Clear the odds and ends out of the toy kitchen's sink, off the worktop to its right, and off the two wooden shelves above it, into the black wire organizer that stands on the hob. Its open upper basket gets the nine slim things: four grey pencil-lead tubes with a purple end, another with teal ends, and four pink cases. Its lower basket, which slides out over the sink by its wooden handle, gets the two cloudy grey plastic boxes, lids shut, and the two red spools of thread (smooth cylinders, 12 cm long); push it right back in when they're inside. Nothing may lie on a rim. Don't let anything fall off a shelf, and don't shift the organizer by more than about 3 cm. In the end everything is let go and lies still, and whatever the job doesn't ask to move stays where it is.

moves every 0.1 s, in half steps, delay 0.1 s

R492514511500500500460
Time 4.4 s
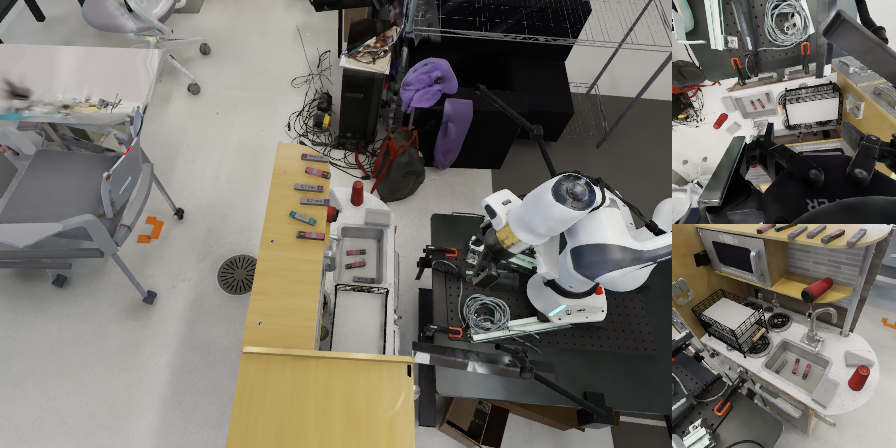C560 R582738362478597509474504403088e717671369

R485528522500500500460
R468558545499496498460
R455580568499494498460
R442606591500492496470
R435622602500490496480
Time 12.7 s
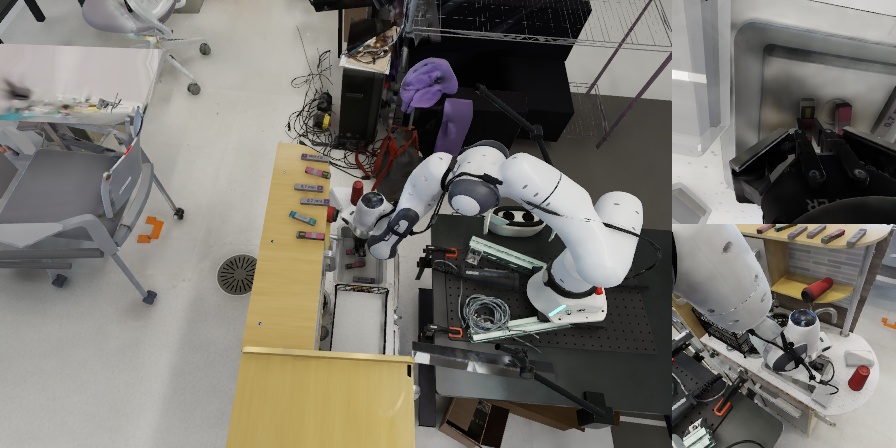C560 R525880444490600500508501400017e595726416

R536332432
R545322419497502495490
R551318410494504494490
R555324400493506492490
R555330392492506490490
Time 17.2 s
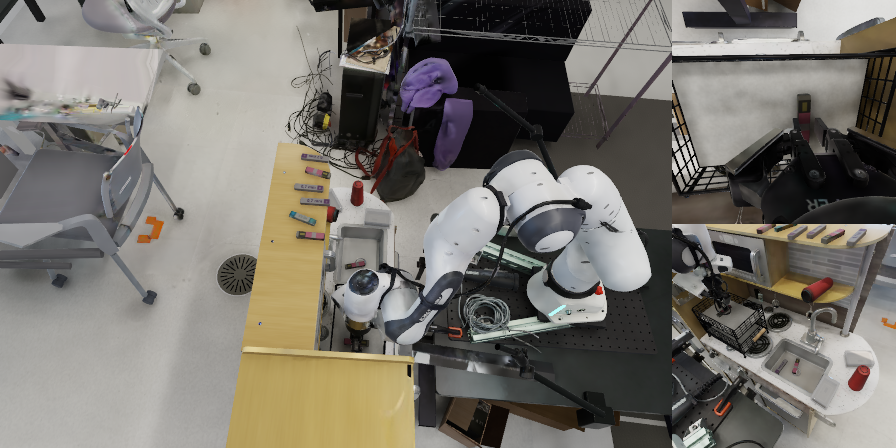C560 R520830345499599490490490401026e602684371

R563416620
R580428643500496500500
R590440652502492499500
R594454651502490499500
R594466647502488499500
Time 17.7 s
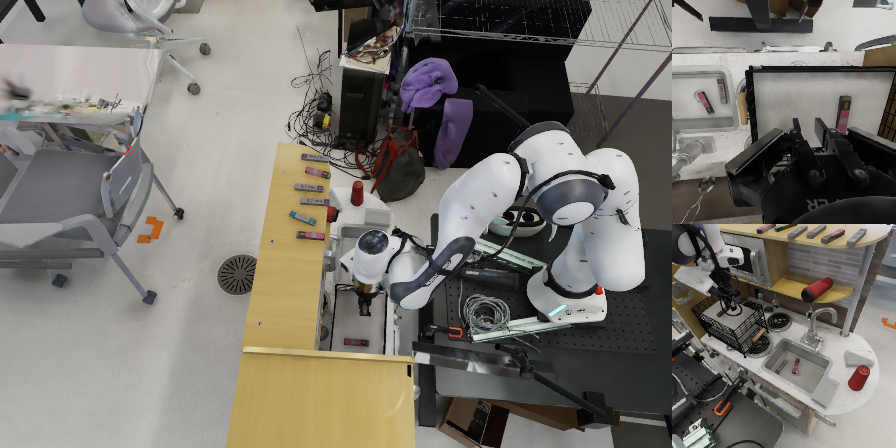C560 R527819369499600492493492401026e611674380

R590484644503488501500
R584500646503488501500
R574528644504488503500
R562550644505488504500
R549578635506486506500
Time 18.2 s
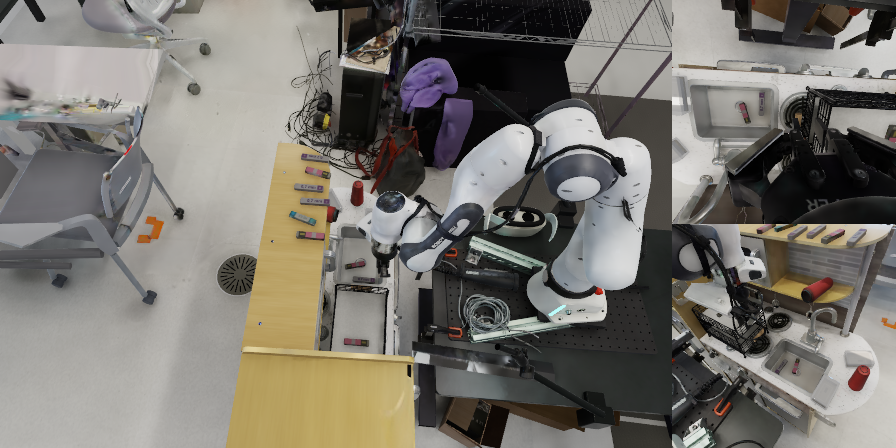C560 R540818394502600493500493400026e618669389

R538600628506486506500
R523622617506486506500
R511636612506486506500
R484646604506486506500
R463650600506486506500
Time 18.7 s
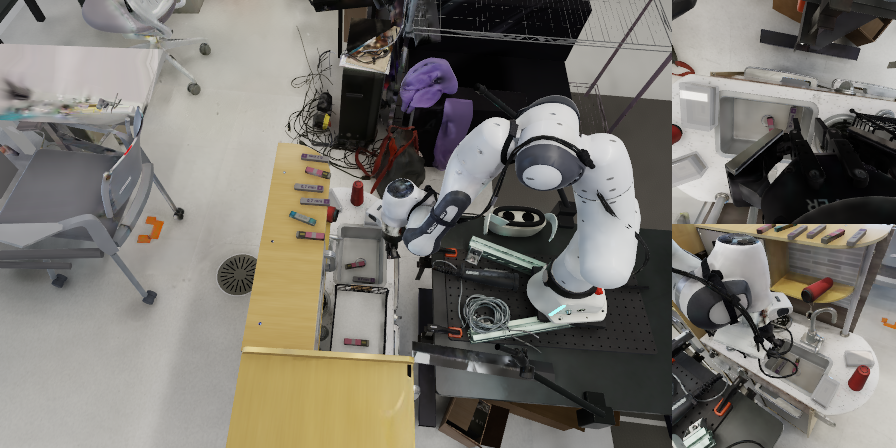C560 R550836419503600496509496401026e612679401

R428648580506486506500
R400642564506486506500
R381626540506490506500
R372612524506492506500
R389598513504494503500
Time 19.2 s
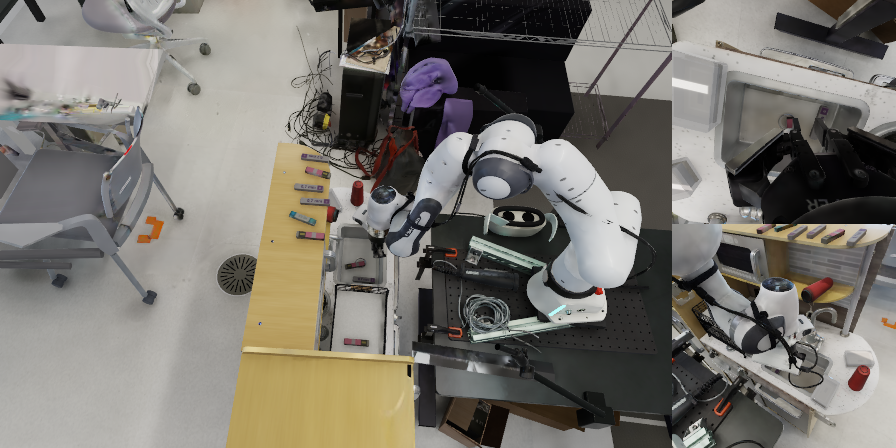C560 R538859431501600498517498401026e599700409

R404586507
R432572510
R456562511
R474544512
R485528510
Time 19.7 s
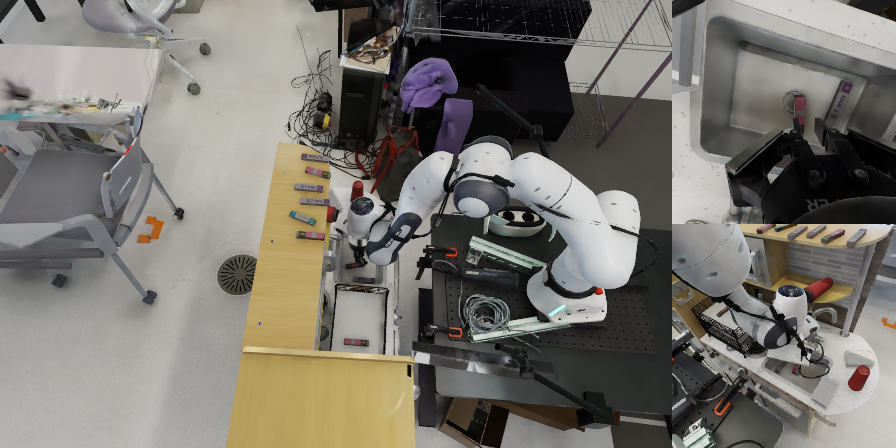C560 R525872431501600499520499402026e593717408

R491514509
R495508507
R497506506
R498506505
R502506504
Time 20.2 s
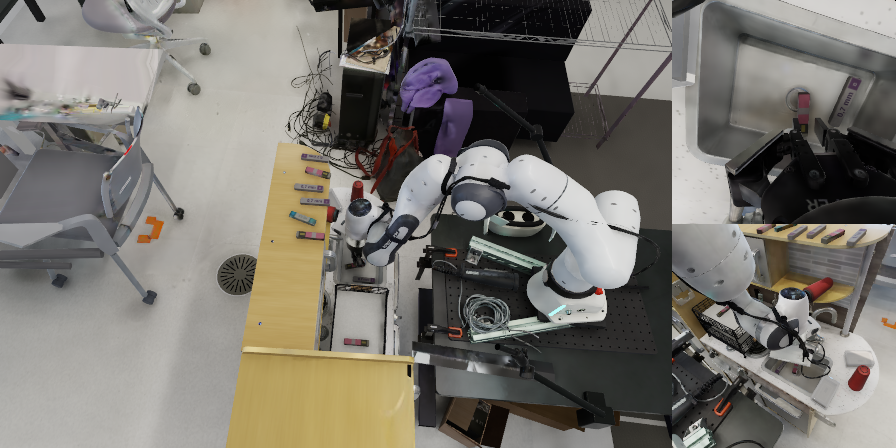C560 R523874431501600499520499402026e592720409

R501504502
hold
hold
hold
hold
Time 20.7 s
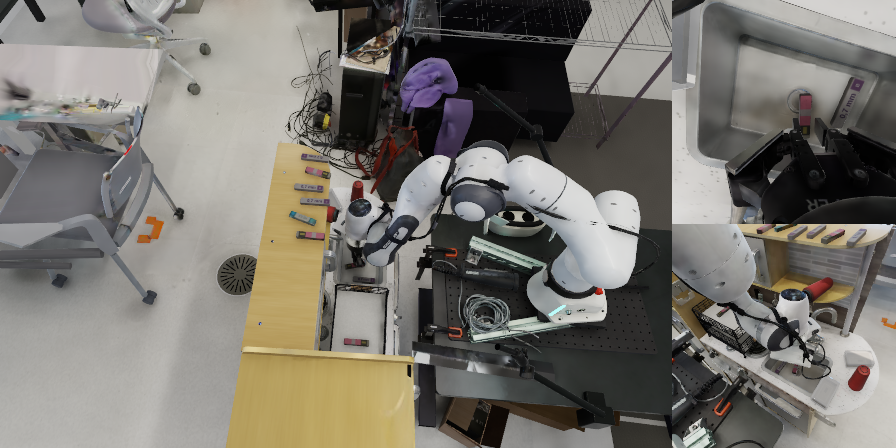C560 R524875432501600500519499402026e592721409

hold
hold
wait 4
R501510497499498503509
R500522496499498503509
R500538496499496503507
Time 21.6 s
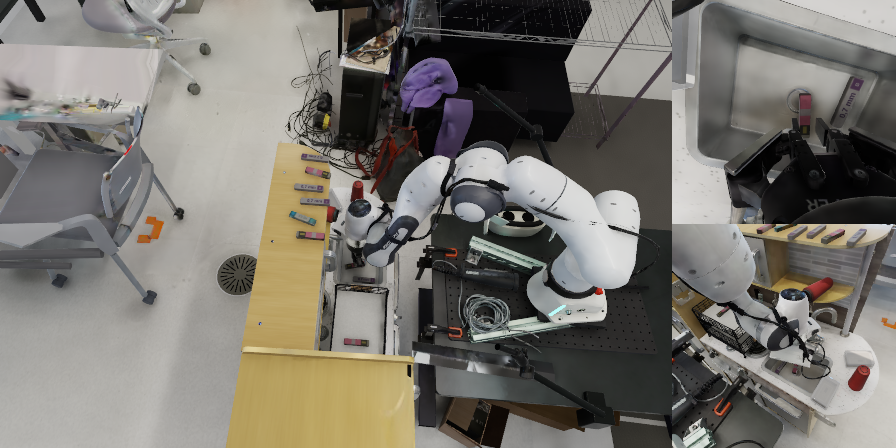C560 R524875432501600500519500402032e592721408

R498550496
R494550497
R492544498
R489530501
R489518501
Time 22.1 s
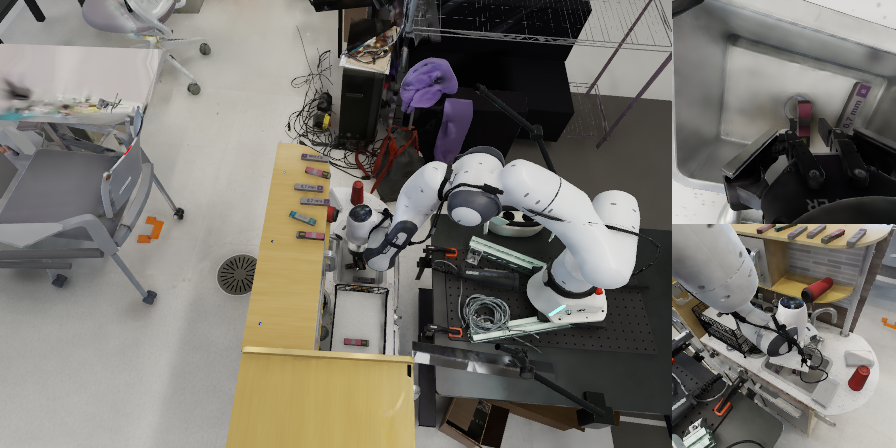C560 R525882431501600499519499402036e591726408

R489508501
R489504501
R492504502
R494504501
R496504500
